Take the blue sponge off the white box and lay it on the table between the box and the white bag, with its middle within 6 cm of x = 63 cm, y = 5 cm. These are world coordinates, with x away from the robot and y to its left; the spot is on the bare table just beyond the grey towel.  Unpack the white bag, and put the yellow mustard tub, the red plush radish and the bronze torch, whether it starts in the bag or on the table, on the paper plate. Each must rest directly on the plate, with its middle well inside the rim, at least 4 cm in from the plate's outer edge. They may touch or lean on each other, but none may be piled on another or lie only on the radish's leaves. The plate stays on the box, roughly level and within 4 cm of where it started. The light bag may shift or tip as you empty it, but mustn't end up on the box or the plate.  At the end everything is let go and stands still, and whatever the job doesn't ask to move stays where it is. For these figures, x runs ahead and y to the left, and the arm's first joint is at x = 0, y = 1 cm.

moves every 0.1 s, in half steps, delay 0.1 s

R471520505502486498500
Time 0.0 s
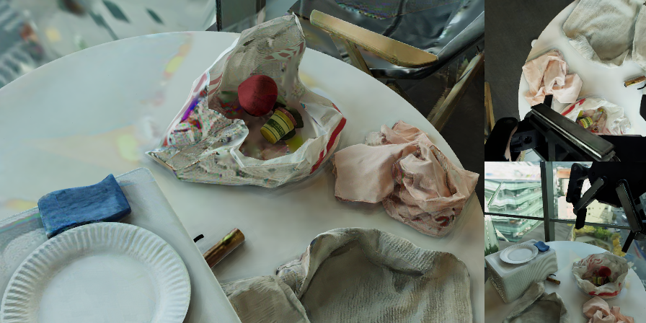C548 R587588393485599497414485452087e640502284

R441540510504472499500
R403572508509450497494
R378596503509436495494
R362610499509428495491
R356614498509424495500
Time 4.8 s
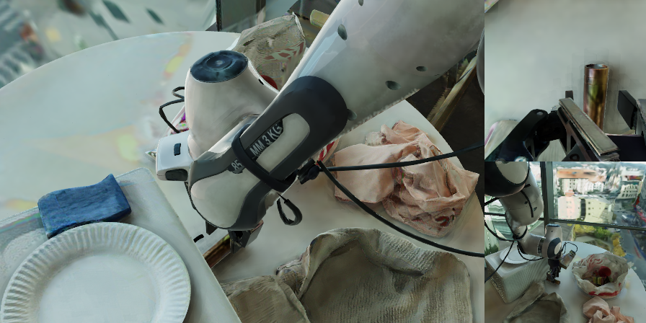C548 R493700394501600500572499431050e561556342

R503526496
R500514498
R498504502
R497498504
R497498504
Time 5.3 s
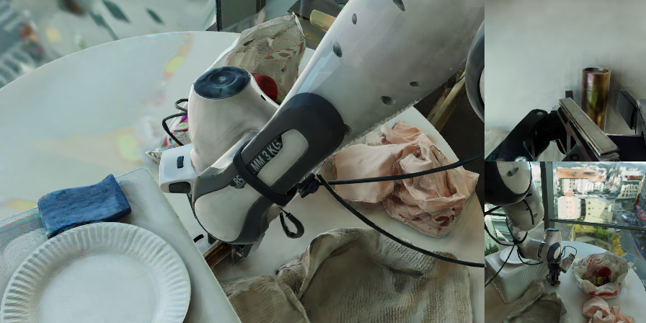C548 R494705393501600500572500431050e561559342

hold
hold
hold
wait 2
R500500500500498500460
R500500500500498500460
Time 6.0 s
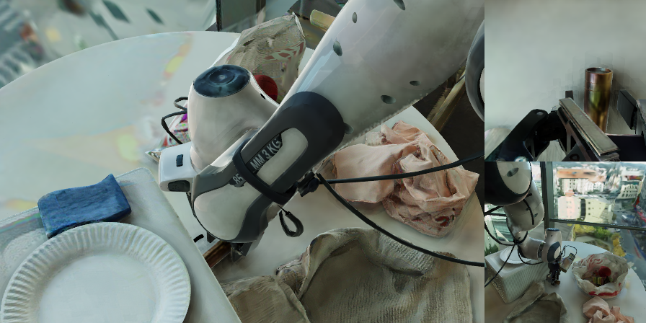C548 R493704393500600500572500431048e561559342

R500500500500500500460
R500500500500500500463
R500500500500500500473
R500500498500500500474
R500500498500500500474
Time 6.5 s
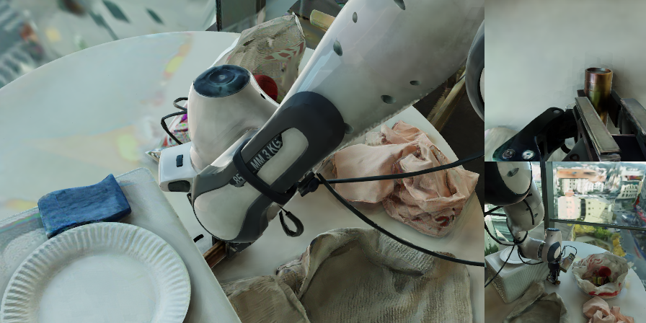C548 R493704393500600500573500431026e561558342

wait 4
R509474497
R517450497
R522420500
R526396502
R522394504
R518404503
R519432495495500495490
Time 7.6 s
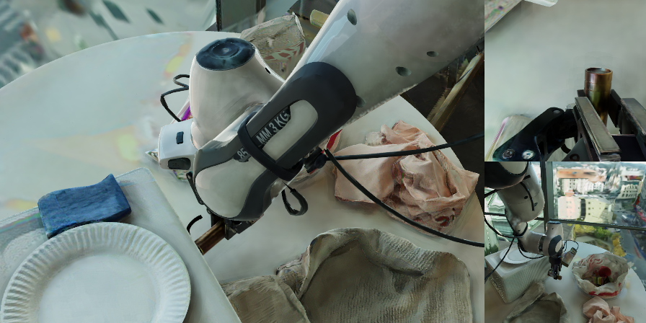C548 R493694396498600502573502431026e563552342

R520458489495500495490
R521478485
R521486485
R519488485
R516486489
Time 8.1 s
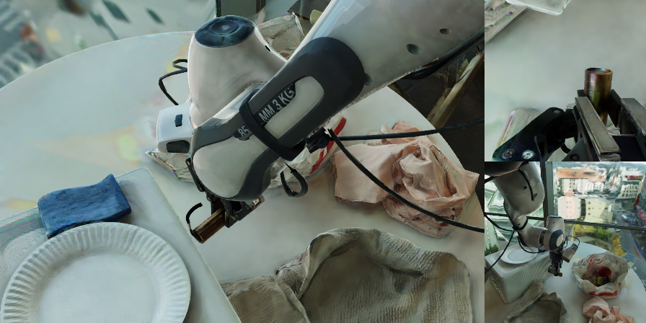C548 R493689397499600501573501431026e565548341

R514484490
R509486493
R507490497
R502496498
hold
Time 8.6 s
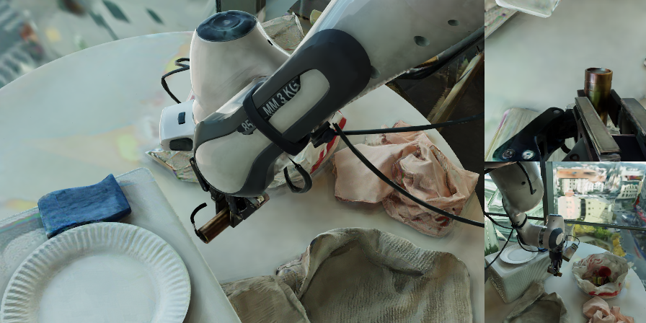C548 R495687395501600500573499431026e566546341

hold
R498504500
R498504502
R498502502
R498502502
R498502502
R498502502
R497502504
R502470500502492500490
R509438497502486500490
R505386495500474500490
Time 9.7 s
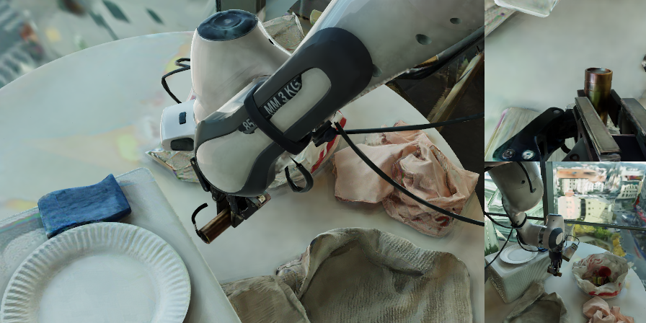C548 R495686395501600500574499433026e567544340

R506344491500464500490
R486324473500454500490
R473322455500446498490
R444360421500440498490
R422396399500438498490
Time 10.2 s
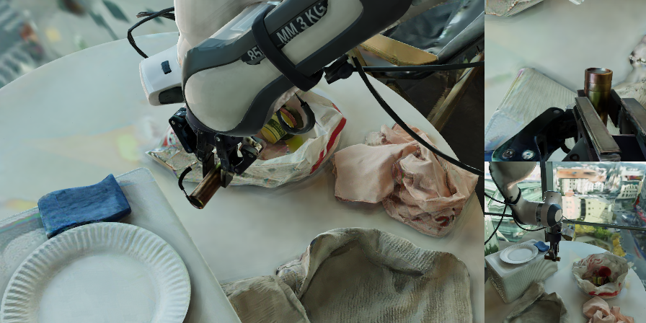C548 R490659393499600500589501454026e573532336

R395446389500440498490
R377480390501444496490
R364502392501446496490
R357514396500448498490
R355520398500448498490
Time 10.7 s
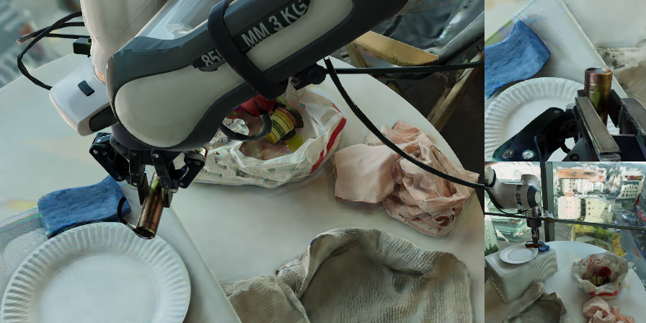C548 R471647370499600499599500490026e570529329

R355522400502450498490
R357532409502454498490
R360544417502458498490
R393568447500470498490
R425588475500482500490
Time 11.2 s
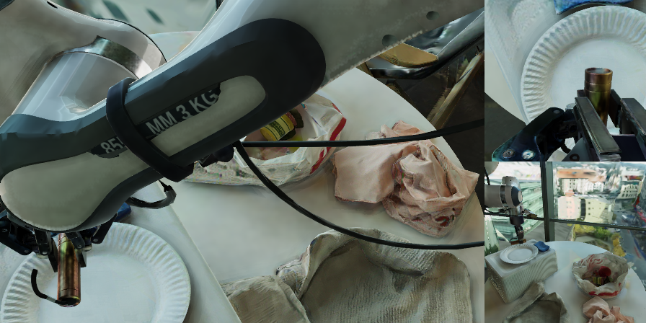C548 R448650350500600500598500520026e558542325

R456590498500490500490
R472582509
R483554507
R489530502
R489512502
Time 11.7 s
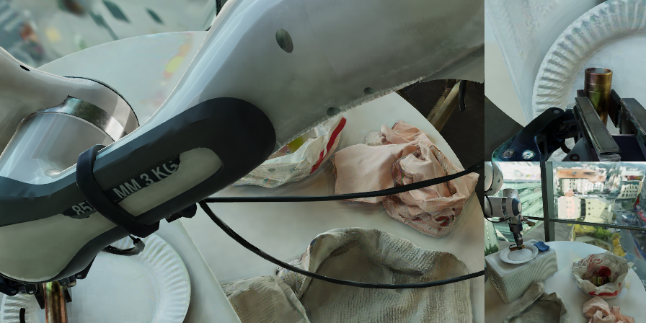C548 R444663347502600498597498526026e552554325

R489504502
R489504502
R489504502
R490504500504500503514
R490504500504500503513
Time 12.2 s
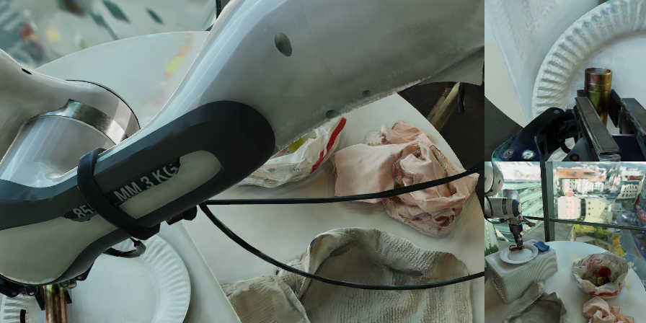C548 R443664347502600499597499526026e552554325

R492506501504500503513
R494506499502500502507
R496506499
R500508500
R502506500
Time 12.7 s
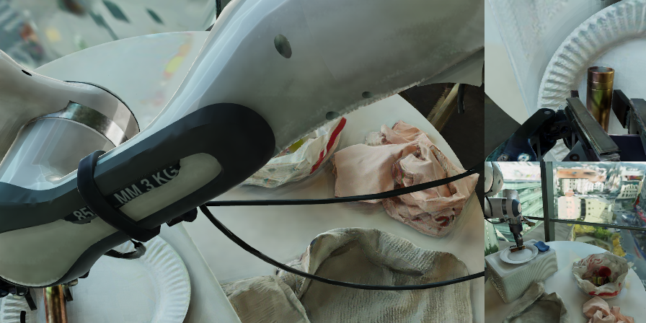C548 R442664347500600499596500527039e552555324

R502506500
hold
hold
hold
hold
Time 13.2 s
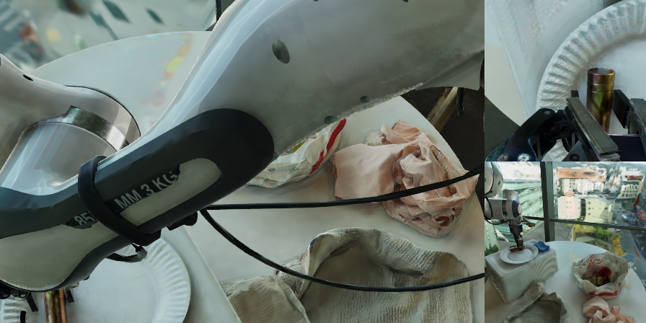C548 R442665348500600500596500527039e552554324

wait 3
R508466499
R514434498500504500500
R526416529502530500509
R537410557502554500509
R542434588502576502517
R543460603500588502509
R545482607497594504517
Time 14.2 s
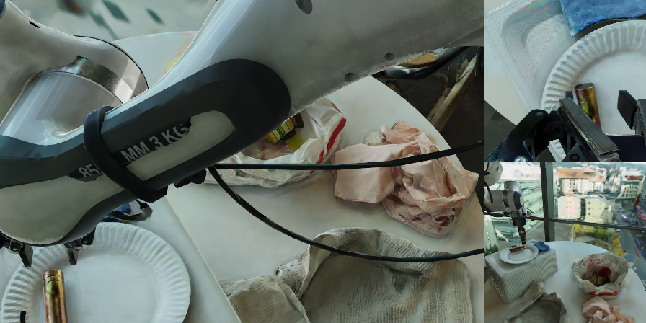C548 R444653357498600504600502500054e555548325

R541494602497598508509
R538496600496598510517
R538494598496596510509
R533492583496584510513
R527492568496572510505
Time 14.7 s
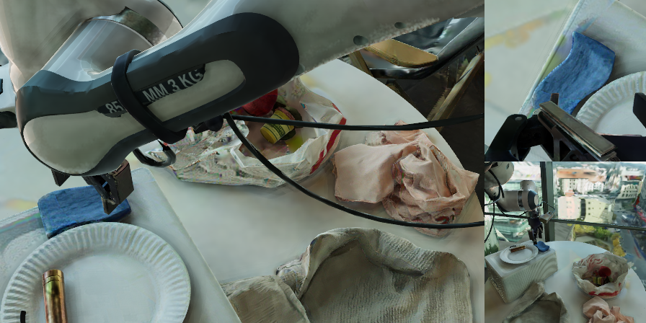C548 R451652380496600507581507442077e557547329

R516492535495546507500
R508492512495526503500
R503494494495512503500
R500494490496506501500
R500494490
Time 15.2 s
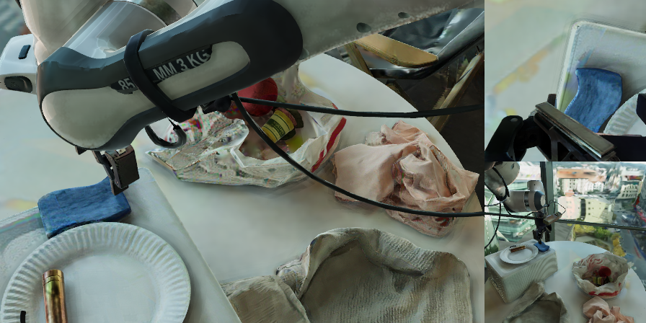C548 R454652387495600508565510424082e558547330

R500494488
R502494490
R503494492
R505496495
R505498495
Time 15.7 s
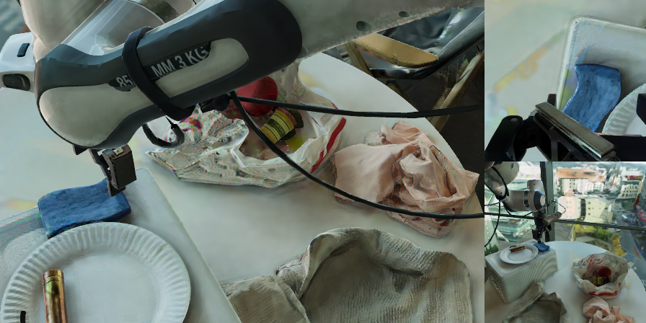C548 R453651387494600507563509423082e558547330

R505500497
R505500497
hold
hold
hold
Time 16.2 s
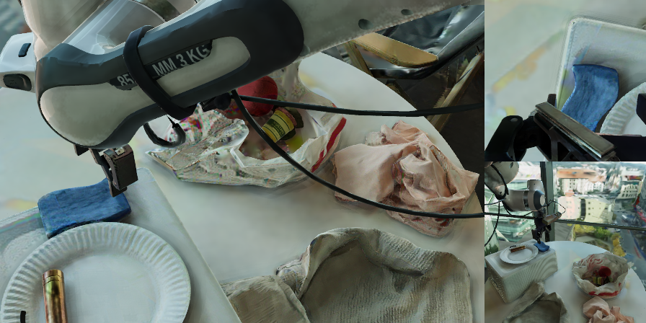C548 R454651386495600507563509423082e558546330

hold
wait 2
R500520512
R500538522
R507556530500496500500
R510572534
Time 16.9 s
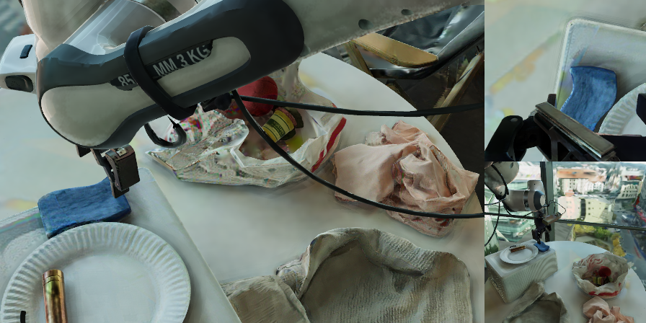C548 R455653386496600506563508423082e558547330

R503574531502494502500
R492572525501494504500
R482560509503496507500
R476548498503496507500
R476532500503496507500
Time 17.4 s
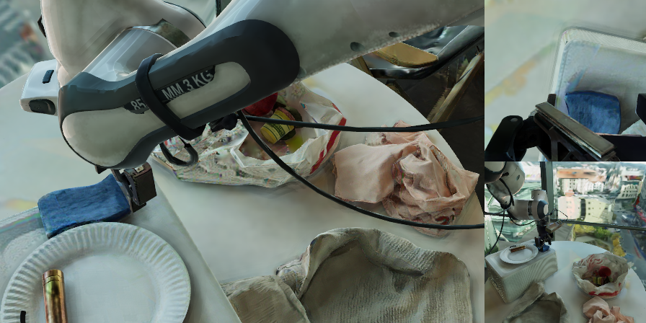C548 R458663388498600505564505424082e557551332

R479520503503496507500
R480514509503498507500
R482512511503498505500
R484512511503498505500
R484512511503498505500
R484512511503498505500
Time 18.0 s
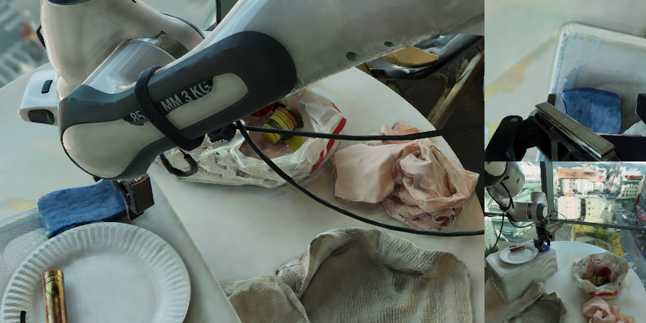C548 R457665387497600505565506424082e557552332

R488510510
R490506509
R495502507
R497498506
R499498504
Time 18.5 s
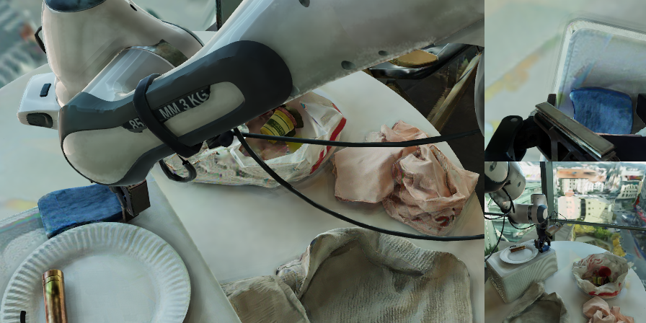C548 R455667388495600506565508425082e556554333

R504498503
R504498501
R506500501
R504500499
R504500499
R504500499
R504500499
R504500499
R504500499500500500460
R505500497500500500460
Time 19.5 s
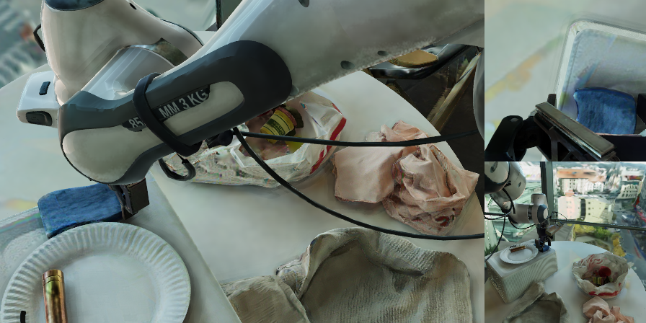C548 R455667389494600506566509425080e556555333

R505500497500500500460
R503500496500500500460
R502498498500500500460
R502498498500500500460
R502498498500500500460
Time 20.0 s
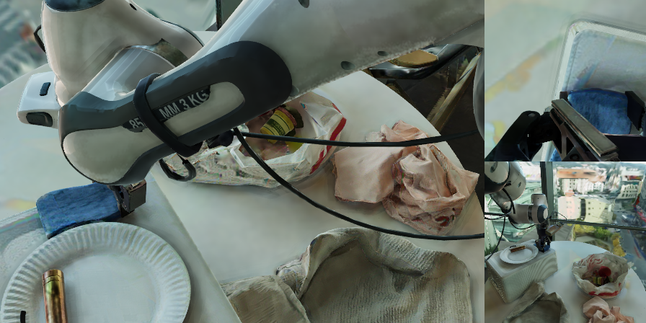C548 R455667388494600506566508425060e556555333

hold
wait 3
R506478499
R510458502
R515438505
R523422510
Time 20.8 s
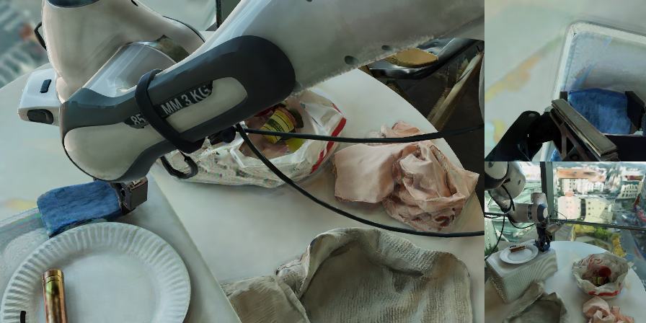C548 R456665389494600507566509425060e557553333

R520428512
R516438511
R511462506
R506482499
R505496495
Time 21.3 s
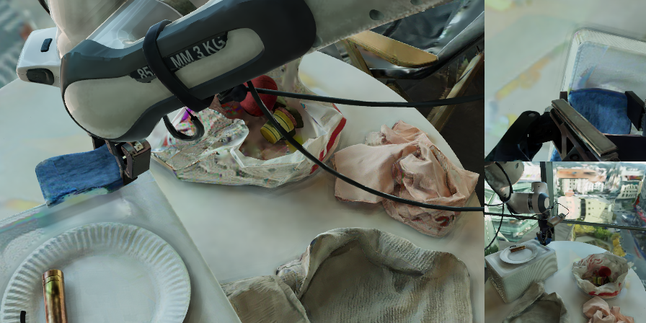C548 R457653392493599508565510425060e560546332

R503502494
R503502494
hold
hold
R498498502
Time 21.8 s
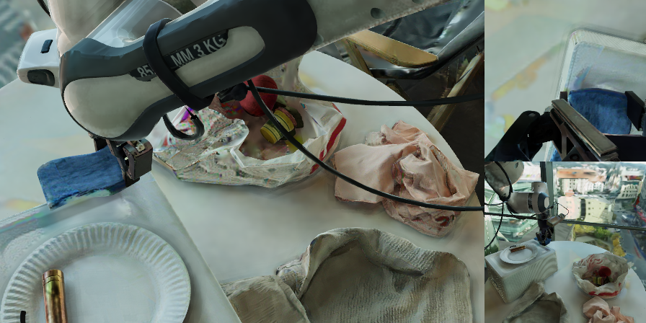C548 R458653391495600507566509425060e560545332

R495496503
R495496503
R496498501
R496500501
hold
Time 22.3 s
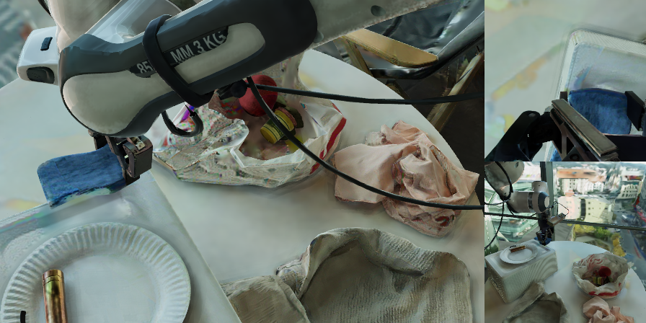C548 R458653391495600507566508425060e560545332

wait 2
R532504505498522500490
R563506513498544500490
R608508519498570500490
R641504520498588500490
R661500519500598502490
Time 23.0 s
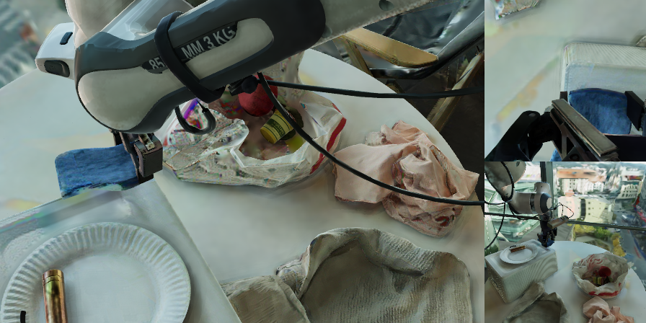C548 R466655394498600506549507413060e562543333

R670498515502602502490
R671512511504604503490
R667530506506604503490
R643574494506588503490
R618614486506570503490
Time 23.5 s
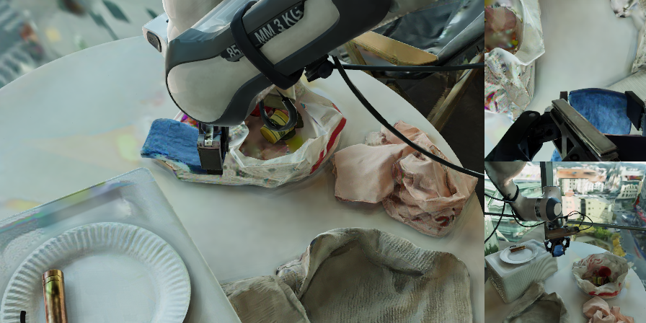C548 R494659400503600506491507401060e568533331

R581646479505544505490
R550664480506526503490
R524658488506516503490
R509646495506510503490
R497622504505508505490
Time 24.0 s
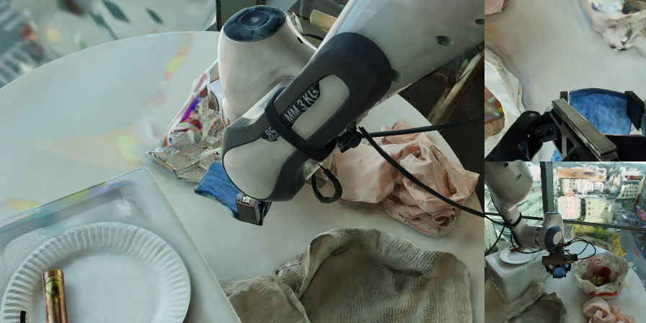C548 R508685396505600506470507405060e565539333

R490602510505508505490
R487584516505508507490
R487572516503506507490
R494548511503506507490
R501528506503506505490
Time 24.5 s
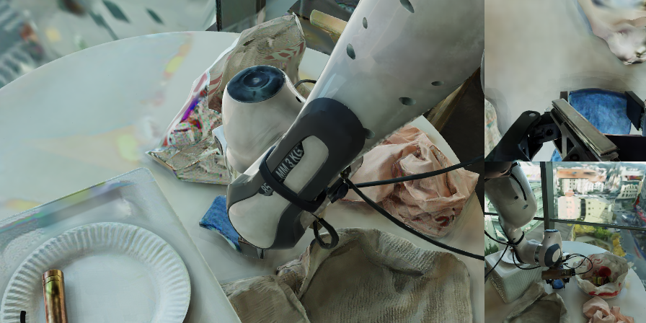C548 R508702395505600506469508405060e560551336

R501512506505506505490
R499504506505506505490
R497502506503506505490
R499502506503506505490
R499502506503506505516
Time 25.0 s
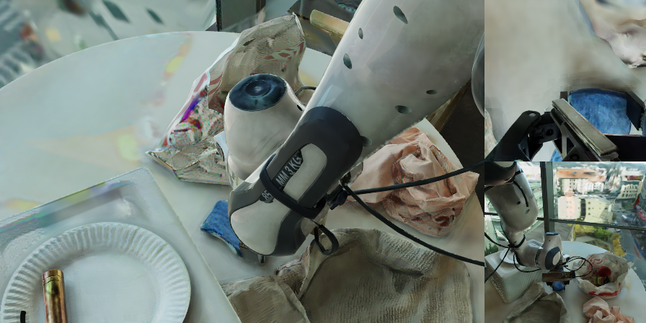C548 R509705395505600507469508405060e559553337

R501502504503504505516
R504502503502504502516
R506502501502502500511
R504500499
hold
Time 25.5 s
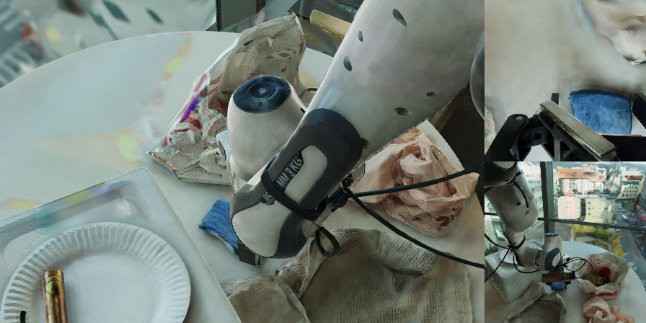C548 R508705396503600508466508406076e559554337

hold
hold
hold
hold
hold
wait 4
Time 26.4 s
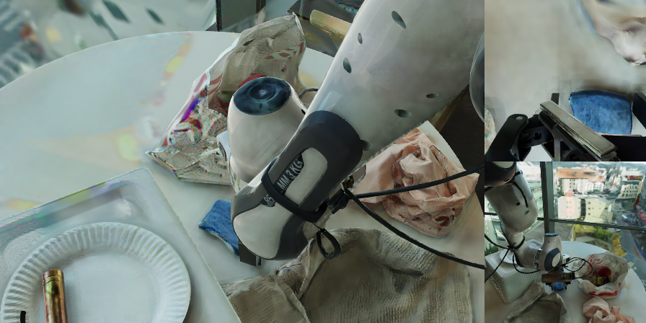C548 R508705396503600508466509406076e559553337

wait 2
R505468493
R511436486
R509400483
R505374481
R507360483
R511356484496502497500
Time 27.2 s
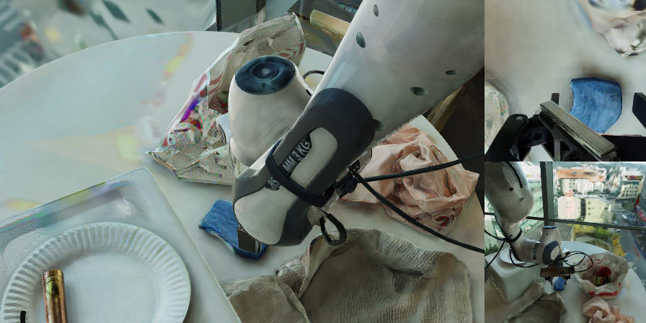C548 R508694396502600510466510407076e562545334

R523374530498512500500
R534396575502520502500
R545424619503528505500
R548446646505534507500
R542460659503538509500
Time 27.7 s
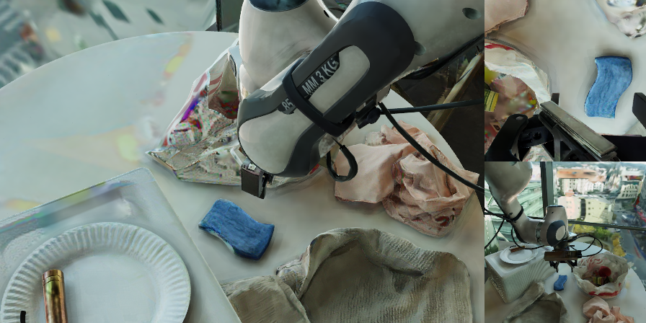C548 R511672407500599513456511411076e569532332

R530464666502538511500
R520472668502538511500
R515480671504538511500
R498520668502532511500
R484556666503528509500
